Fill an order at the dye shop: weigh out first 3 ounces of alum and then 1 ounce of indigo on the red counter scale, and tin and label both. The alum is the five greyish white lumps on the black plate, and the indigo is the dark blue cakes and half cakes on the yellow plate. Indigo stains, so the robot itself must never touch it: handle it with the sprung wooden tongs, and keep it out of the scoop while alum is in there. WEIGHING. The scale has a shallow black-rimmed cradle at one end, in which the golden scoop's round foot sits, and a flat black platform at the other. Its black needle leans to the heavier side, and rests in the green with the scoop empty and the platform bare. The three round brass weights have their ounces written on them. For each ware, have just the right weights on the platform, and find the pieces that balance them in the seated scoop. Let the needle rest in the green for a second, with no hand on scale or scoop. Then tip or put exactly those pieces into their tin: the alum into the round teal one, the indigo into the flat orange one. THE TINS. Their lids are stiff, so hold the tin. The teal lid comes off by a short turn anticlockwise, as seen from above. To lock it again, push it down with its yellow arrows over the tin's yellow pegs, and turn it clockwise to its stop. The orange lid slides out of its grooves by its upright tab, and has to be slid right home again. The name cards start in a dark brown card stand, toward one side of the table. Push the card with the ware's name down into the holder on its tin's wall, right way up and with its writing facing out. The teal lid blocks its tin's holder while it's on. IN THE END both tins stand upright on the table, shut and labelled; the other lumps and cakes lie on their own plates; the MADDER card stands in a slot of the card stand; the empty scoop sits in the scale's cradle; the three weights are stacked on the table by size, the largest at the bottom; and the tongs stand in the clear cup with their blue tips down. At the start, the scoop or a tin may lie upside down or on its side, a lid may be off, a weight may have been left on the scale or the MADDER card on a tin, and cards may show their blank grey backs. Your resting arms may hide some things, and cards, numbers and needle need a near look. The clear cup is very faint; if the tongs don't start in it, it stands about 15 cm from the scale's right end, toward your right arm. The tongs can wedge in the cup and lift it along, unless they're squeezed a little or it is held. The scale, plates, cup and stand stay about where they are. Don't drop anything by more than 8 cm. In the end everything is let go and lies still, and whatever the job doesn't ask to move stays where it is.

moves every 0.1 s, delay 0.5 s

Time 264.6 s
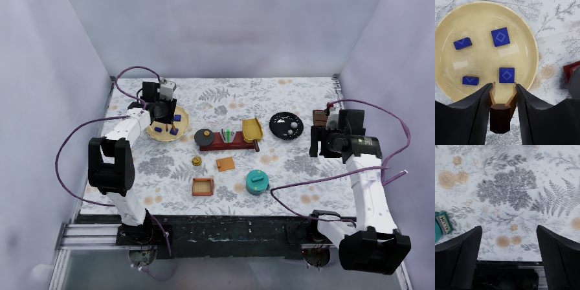C560 R585695358498583556600501501069 L446713407519576563596500471029

L502480508494500503500
L502483508488500504500
L501491503483500506500
L496513488481499506500
L493531476480498506500
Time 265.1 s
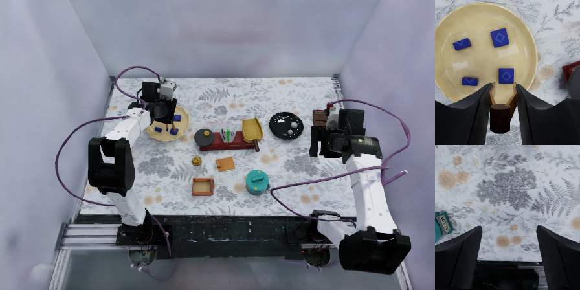C560 R585695358498583556600501501069 L446713407519576563596500471029

L491529474484498506500
L492518482489498505500
L493511488493498504500
L494509491494498504500
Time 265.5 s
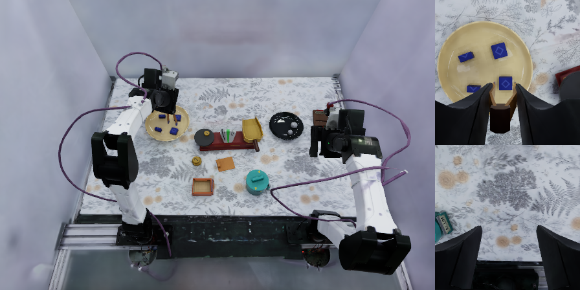C560 R585695358498583556600501501069 L448706414519579558595499469029

L494508492495498503500
L494507492495498503500
L495506494496498503500
L496504496497499502500
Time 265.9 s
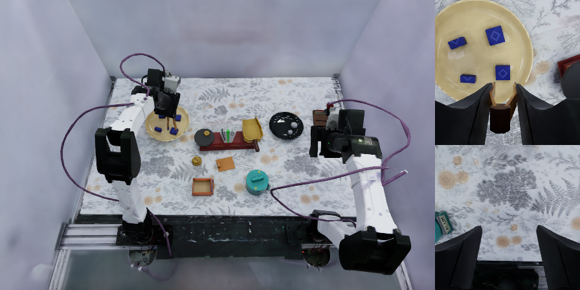C560 R585695358498583556600501501069 L448711409518585550595498469029

L497502498
hold
L500497501
L501497502
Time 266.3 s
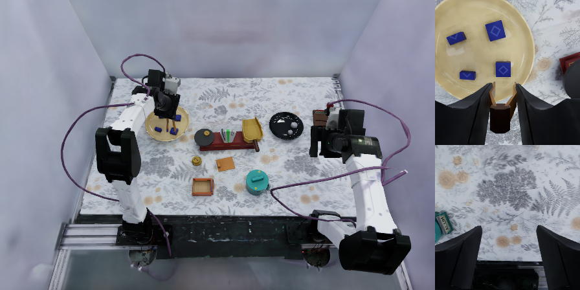C560 R585695358498583556600501501069 L447713408515587547595499470029

L501497502
L500497502
L500497502
L501497502
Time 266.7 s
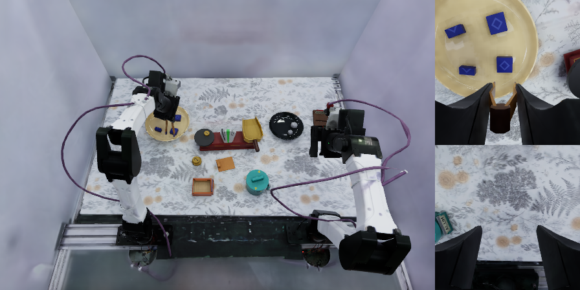C560 R585695358498583556600501501069 L446714407514588545596500471029

L501497502
L501497502
L500497502
L501497502
L501497502
L501497502
L501498502
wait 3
L500505500
L501510501
L501515501
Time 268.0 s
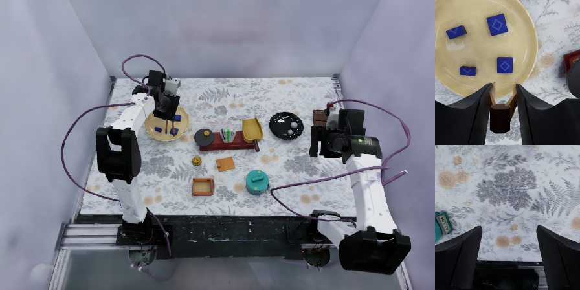C560 R585695358498583556600501501069 L446713407514588546596500471029

L501520500
L500524497
L500526496
L500522496
L500519496
L500516495
L499515495
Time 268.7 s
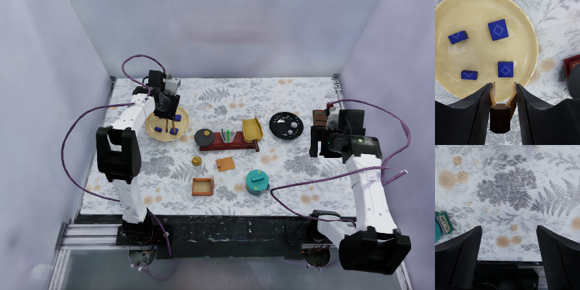C560 R585695358498583556600501501069 L446715408514587548596500471029

L499515494
L499515494
L500513494
L500509497
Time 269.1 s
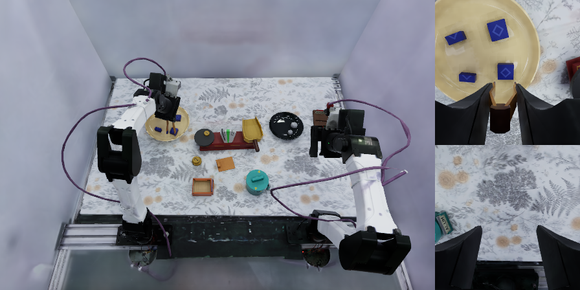C560 R585695358498583556600501501069 L446716409514586548596500471029

L500504499
L500503498
L500502497
L500502497
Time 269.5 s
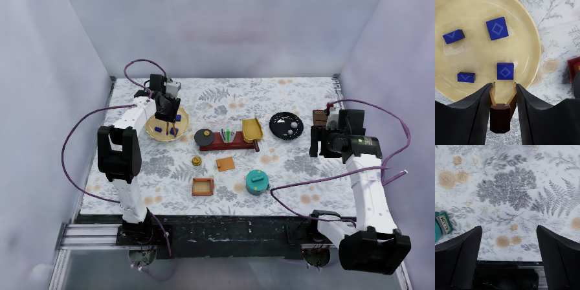C560 R585695358498583556600501501069 L446719408514587547596500471029

L500502497
L500502497
L500502497
L500502497
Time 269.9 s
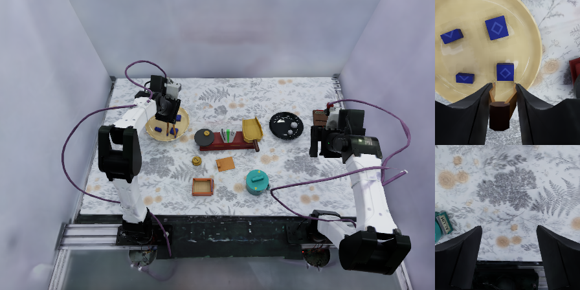C560 R585695358498583556600501501069 L446719408514587547596500471029

L500502497
L500502497
L500502498
L500502497
L500502498
L500502498
L500502498
L500501498
L500501498
L500501498499500500494
L500501498499500500494
L500501498499500500495
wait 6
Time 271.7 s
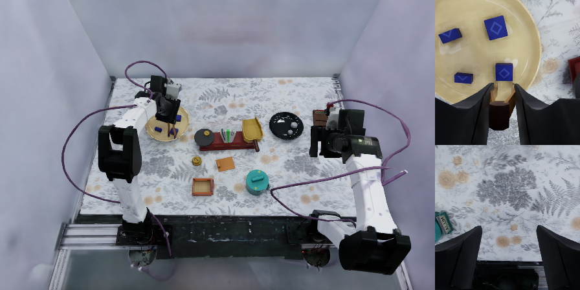C560 R585695358498583556600501501069 L447720408515587546595499470025

hold
L499490502502499501500
L499480505503499500500
L499474505503499500500
L500467506504499500500
L500469506504499500500
L500472507505499500500
L500476509506499500500
L501477512507499500500
L501477514508500499500
L502476515509500499500
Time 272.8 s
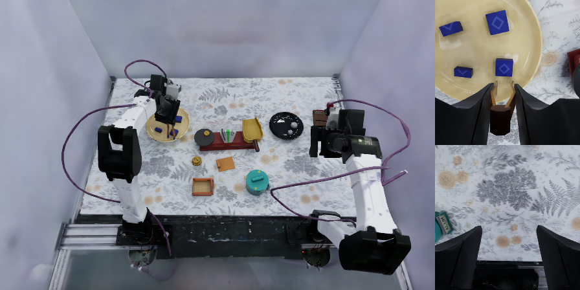C560 R585695358498583556600501501069 L446718405514590542596499470025

L502476516509500499500
L502477517509500499500
L502478516509500499500
L502482514508500499500
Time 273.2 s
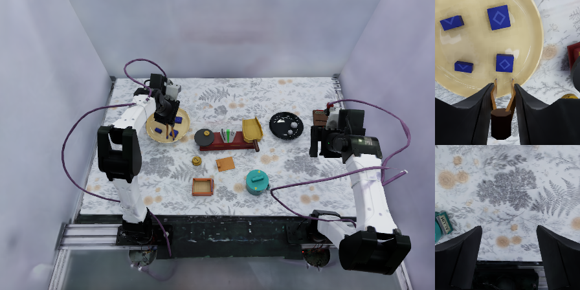C560 R585695358498583556600501501069 L446718403514591539596498471025

L501488509506500499500
L501491507505500500500
L501491506505500500500
L500492505504500500500
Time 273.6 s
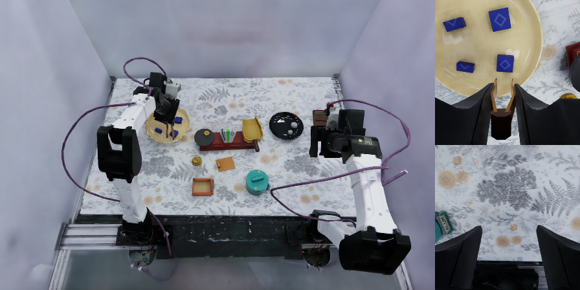C560 R585695358498583556600501501069 L446715405514590541596499471025

L500493503503500500500
L500494501
L499497500
hold
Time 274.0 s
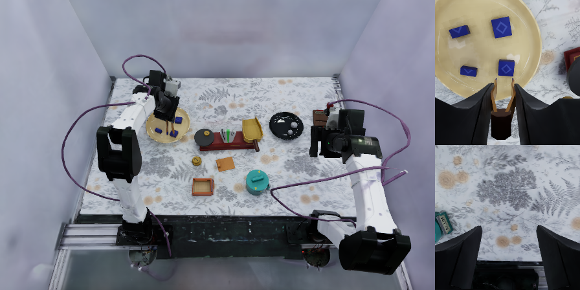C560 R585695358498583556600501501069 L446714407514589544596499471025

hold
L500502499
hold
L500502499
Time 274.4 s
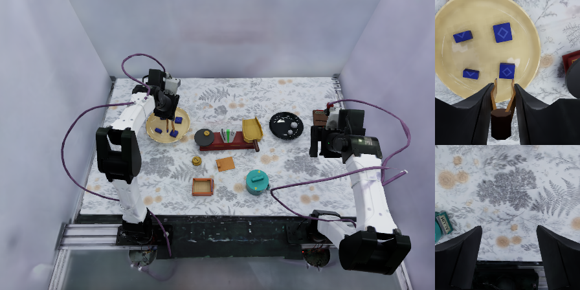C560 R585695358498583556600501501069 L446712407514587546596500471025

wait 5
L500493498507502497500
L500485497514503495500
L501484495521506492500
L504483497526508490500
L504495505520507491505
L502508510513505494505
L502512513506503496500
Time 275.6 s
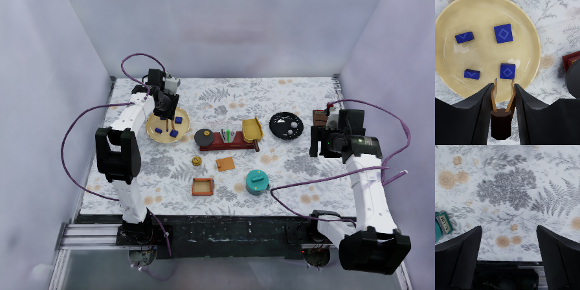C560 R585695358498583556600501501069 L446712407514586549595501470025

L501514507502502497500
L500515503
L499516501498502498500
L499518499497501498500
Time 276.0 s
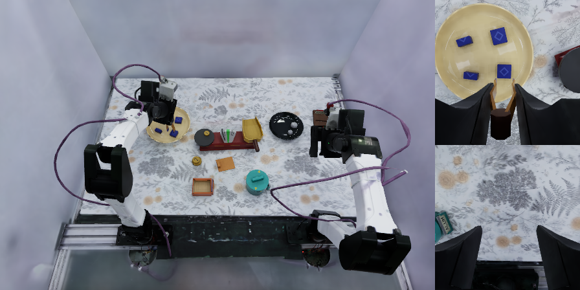C560 R585695358498583556600501501069 L447707404522574564594502465030

L499518498497501498500
L498517498496501499500
L499513499497501499500
L500507501
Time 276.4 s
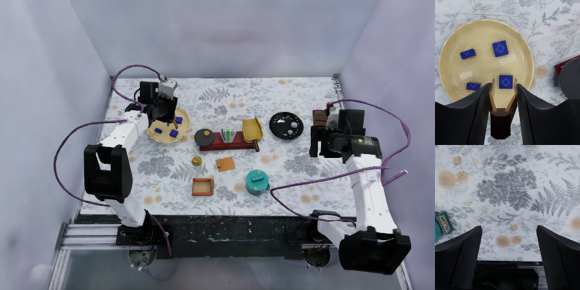C560 R585695358498583556600501501069 L448706406524570567593503465031

hold
hold
hold
hold
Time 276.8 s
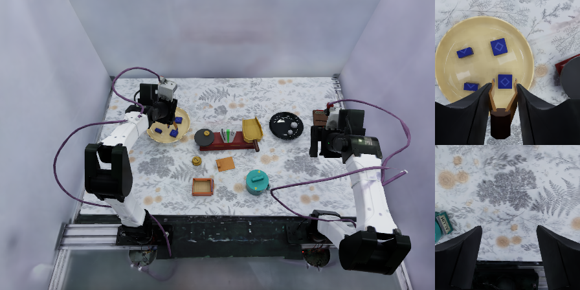C560 R585695358498583556600501501069 L447710406525572565593500464031

hold
L499504498
L499510497
L499514497
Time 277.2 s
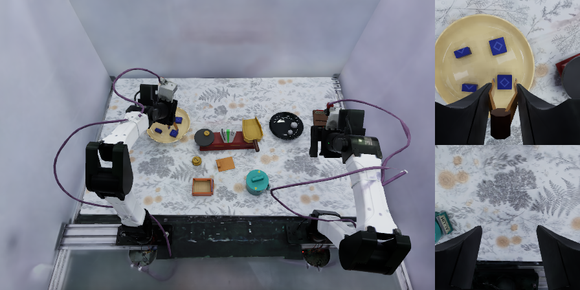C560 R585695358498583556600501501069 L448711406526572565593500463031

L499515498
L500512502
L500511503
L500508503
L500505502
L500501502
hold
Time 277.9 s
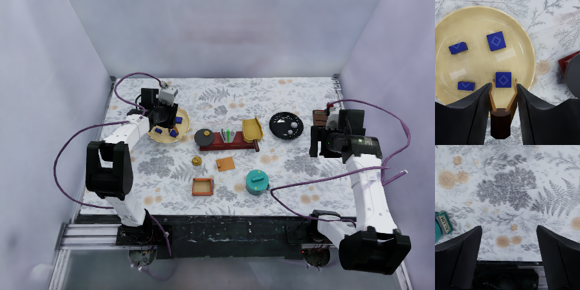C560 R585695358498583556600501501069 L447715404526572564593500463031

hold
L500501500500499500493
L500502500500499500493
L500502500499499500494
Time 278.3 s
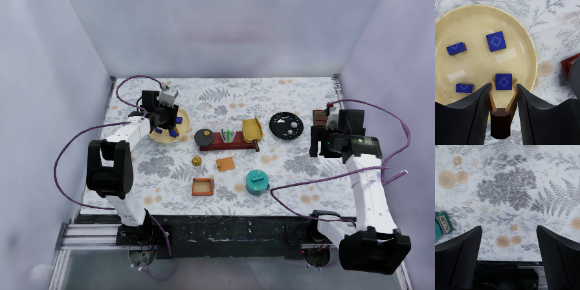C560 R585695358498583556600501501069 L447717405526572565593500463031

hold
hold
hold
hold
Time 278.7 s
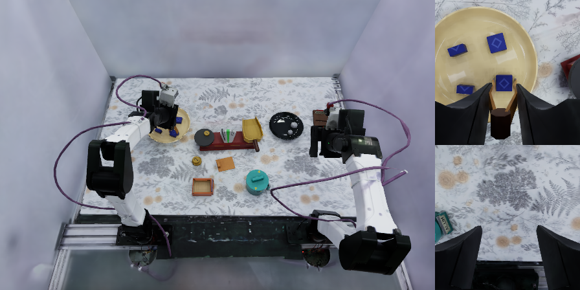C560 R585695358498583556600501501069 L447717405526571565593500463026

hold
hold
hold
L500488502501499500500
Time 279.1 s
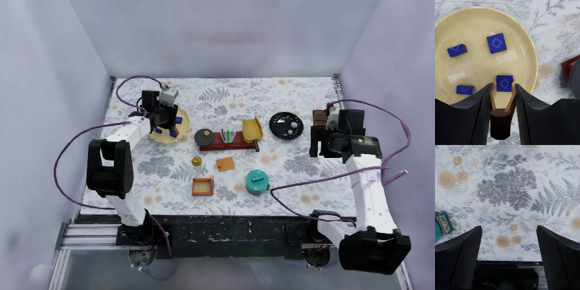C560 R585695358498583556600501501069 L447717405526571565593500463026

L500477505503500500500
L500471504
L500465505504500500500
L500471501502500500500
L499478497500500500500
L499482496
L499483498
L500481501504500500500
L500480503505500500500
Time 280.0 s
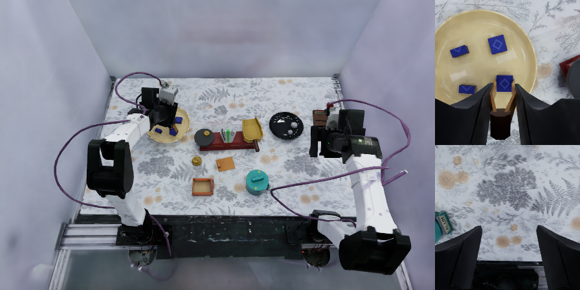C560 R585695358498583556600501501069 L447714406526572564593500463026

L500479504505500500500
L500479504505500500500
L500480504505500500500
L500483503505500500500
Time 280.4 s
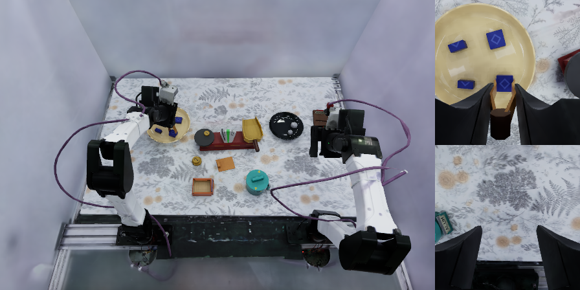C560 R585695358498583556600501501069 L447714404525575561593498463026

L500489502504500500500
L500496501
hold
L500504501
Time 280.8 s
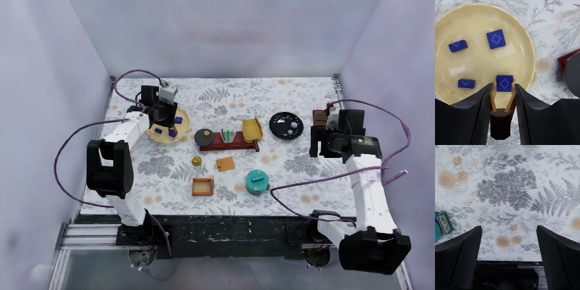C560 R585695358498583556600501501069 L447712405525574562593499463026

L500503501
L500503501
L501503501
L500503501
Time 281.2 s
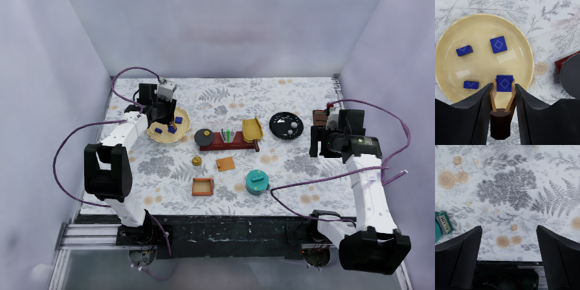C560 R585695358498583556600501501069 L447708405525572565593500463026

L500503500
L500504500
L500504500
L500504499
L500505498
L500505498
L500505498
L500505498
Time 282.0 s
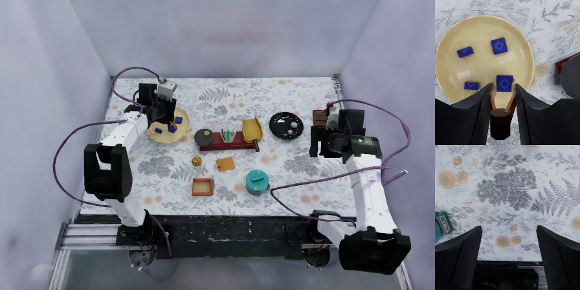C560 R585695358498583556600501501069 L447708406525571566593501463026

L500505498
L500504498
L500503499
L500502500
hold
L505483503502501499500
L510464506505501499500
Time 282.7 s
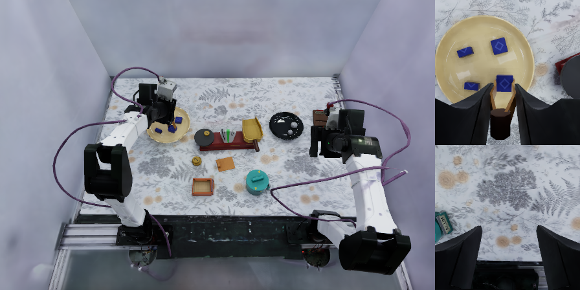C560 R585695358498583556600501501069 L447709405525571566593501463026

L530453502505505499500
L548444497505508498500
L565448489504511498500
L570455483501511498500
L567463481500510498500
L565466483499509498500
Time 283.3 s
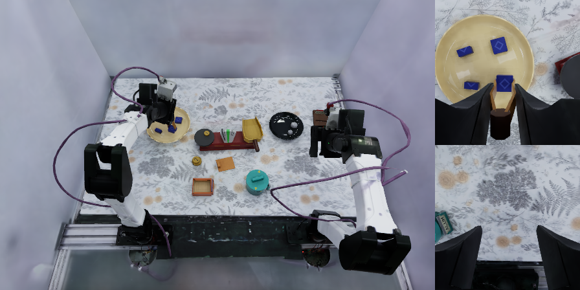C560 R585695358498583556600501501069 L448705406526570566593501463026

L566473484499508499500
L567479484498509499500
L567482483498509500500
L566480484499509499500
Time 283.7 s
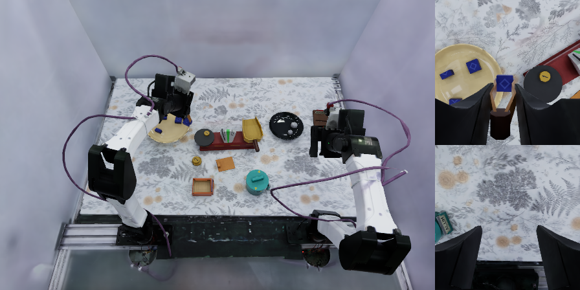C560 R585695358498583556600501501069 L471693404537567564586502449026

L566478485500509499500
L567479485500509499500
L566485484500509499500
L565491484499509499500
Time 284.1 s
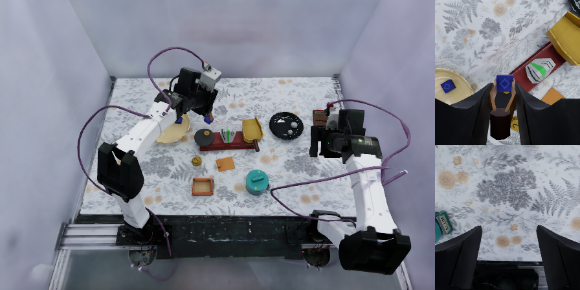C560 R585695358498583556600501501069 L494687400546566559578502438026

L554501485499508500500
L545507489499506500500
L524517491497503502500
L510521493497501502500
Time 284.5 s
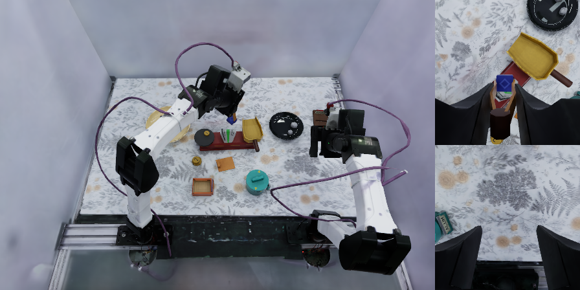C560 R585695358498583556600501501069 L517682396554565554569502428026

L500512497
L498504499
L500493500
L501487502502498497500
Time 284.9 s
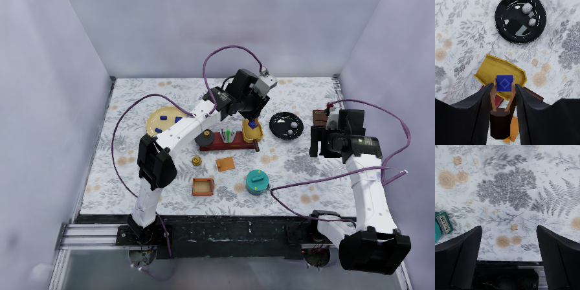C560 R585695358498583556600501501069 L534687392559566547561501421026

L501487501502498497500
L501487501502498497500
L501488501502499498500
L501488500
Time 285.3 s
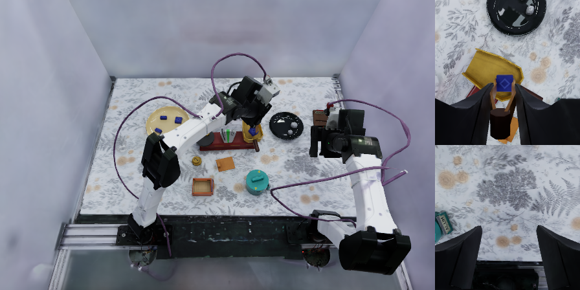C560 R585695358498583556600501501069 L534693391556570544561501421026

L501489500
L501489499
L501490500
L500491499
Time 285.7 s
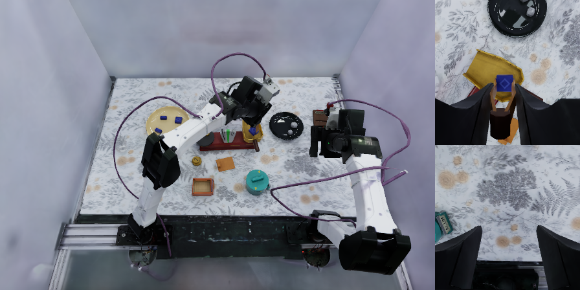C560 R585695358498583556600501501069 L534693391556569545562501422026

L499493499
L499496499
L499497498
L499497498
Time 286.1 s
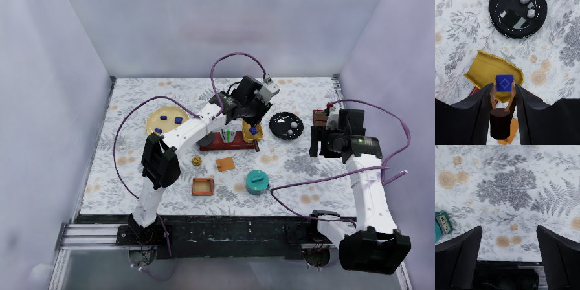C560 R585695358498583556600501501069 L534692391557569546562501422026

L498497499
L498498499
L498498499
hold
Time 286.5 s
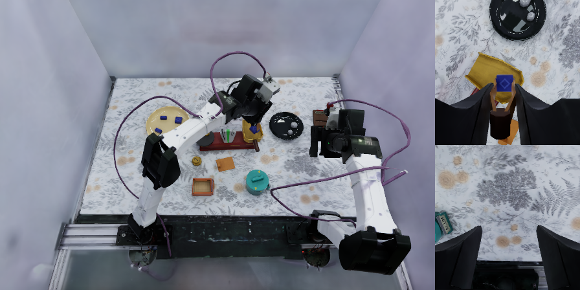C560 R585695358498583556600501501069 L535691392557568546562501422026

hold
L500502500
L500502500
L500502501
L500502501
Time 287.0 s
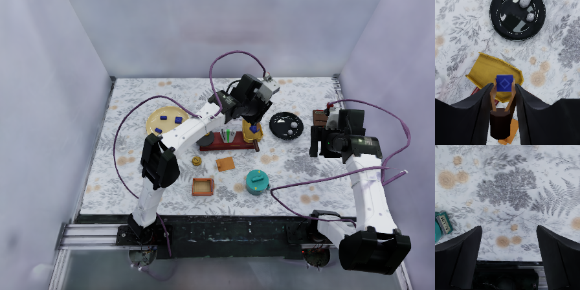C560 R585695358498583556600501501069 L534689391557567547562501422026

L500505500500500499500
L500509499501501499500
L500514499
L501519499
L503521501
L503522502
L503521503
L503519503
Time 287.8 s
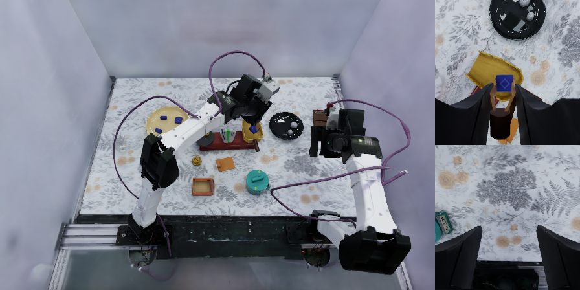C560 R585695358498583556600501501069 L533691391557568546562501422026

L504512503
L504508502
L503504501
L502505501
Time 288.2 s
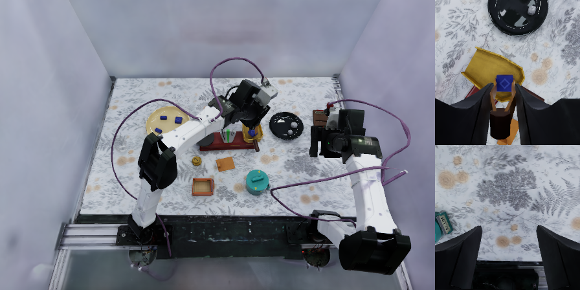C560 R585695358498583556600501501069 L533697390556569546562501422026

L501506500
L500506500
L500506499
L500503500
